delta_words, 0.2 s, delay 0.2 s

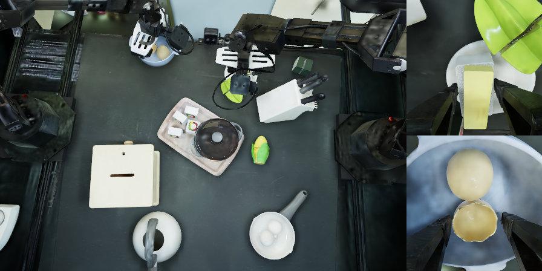R -162 724 440, -10 99 3, -32 -1 -95, 48. L 129 725 358, 15 99 -3, -98 16 14, 36. Camera 754, 0 97 22, 100 0 0

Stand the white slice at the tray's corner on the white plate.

R right 23 up 86 near 43 tipaway 1 ccw 2 tipright 3 close 12 L left 1 up 2 away 1 tipaway 0 open 12
